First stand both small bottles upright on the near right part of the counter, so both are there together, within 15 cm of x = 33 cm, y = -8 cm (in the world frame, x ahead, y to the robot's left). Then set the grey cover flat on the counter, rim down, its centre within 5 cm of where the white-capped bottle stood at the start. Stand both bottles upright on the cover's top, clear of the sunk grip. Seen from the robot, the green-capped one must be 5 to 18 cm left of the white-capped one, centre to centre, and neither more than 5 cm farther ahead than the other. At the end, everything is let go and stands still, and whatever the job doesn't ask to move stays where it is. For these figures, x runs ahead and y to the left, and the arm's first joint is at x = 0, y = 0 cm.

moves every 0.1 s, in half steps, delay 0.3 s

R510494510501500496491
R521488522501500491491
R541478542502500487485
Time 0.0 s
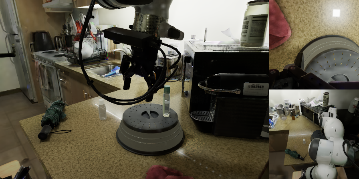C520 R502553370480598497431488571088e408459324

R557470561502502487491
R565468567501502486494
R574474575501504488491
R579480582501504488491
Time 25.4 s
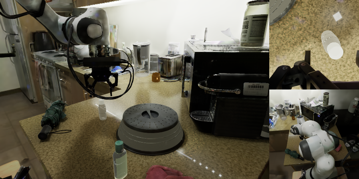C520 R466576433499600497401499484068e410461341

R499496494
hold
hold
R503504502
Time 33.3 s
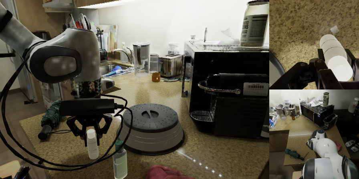C520 R466593372498600499401498485034e388461315

R522506504
R522504504
R520504502
R520504502
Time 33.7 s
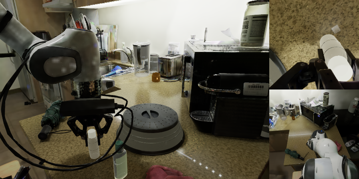C520 R467593372499600500401499485034e388460315

R520504502
R520504502
R513500502498496499533
R507496500498496499533
R507496500498496499533
R510490503500496497524
R515472506501496496514
R519454508
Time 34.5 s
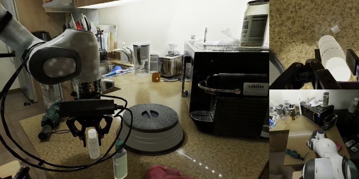C520 R466593371499600499401499485047e388461315

R522414511
R525378510
R552364530
R578364546
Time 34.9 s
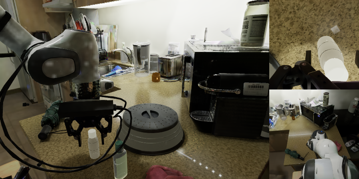C520 R466592371499600499401499485066e387461314

R592400557
R600438560
R603470562495496506500
R581488548494496508500
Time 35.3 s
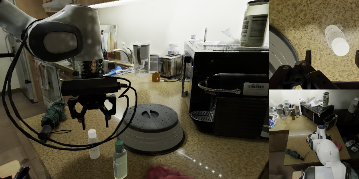C520 R471577375502600501401502485066e383462311

R584496551494496508486
R588496556495496506486
R599492564496496505490
R582490554498494503500
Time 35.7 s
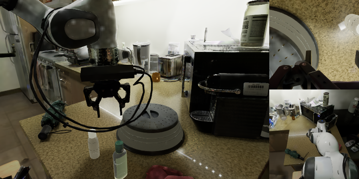C520 R482573381502600501401502485064e391460317

R585492556498494503491
R588494559498494503491
R598492566500494503494
R581492556
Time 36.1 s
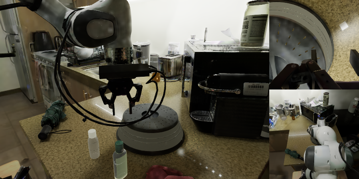C520 R492573387501600500401501486049e402459325

R581498556499496504491
R573502555499496504490
R572502554499496504494
R566502552499496504500
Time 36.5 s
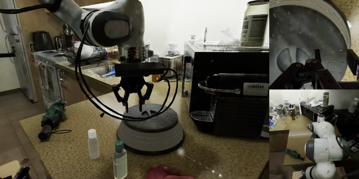C520 R501574392502600499401501486042e410460331

R559500548501496506500
R545496540501496506500
R535500533502496504500
R528500530502494504500
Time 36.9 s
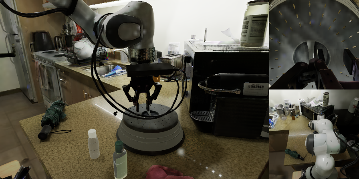C520 R510576397502600499401502486034e418462336

R523502526502494504500
R525504528502496504500
R525504528502496504500
R526506529503496502500
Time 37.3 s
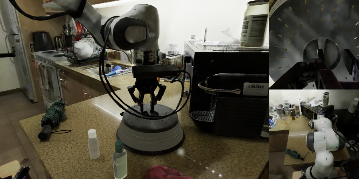C520 R512578399502600498401501486034e421463339

R526502529503496502500
R525498528503496502500
R523494526504496501500
R520492527504496501500
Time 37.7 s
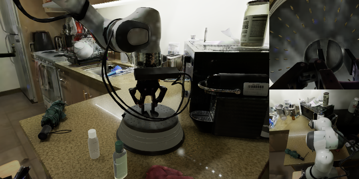C520 R513580399501600497401500486034e423463340

R519490526504496501500
R519490526504496501500
R516492522504496501500
R511496513
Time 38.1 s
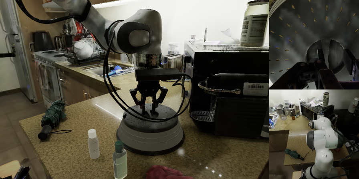C520 R514580400500600497401500485034e424464341

R505498504
R500500500
R497498498
R494498498
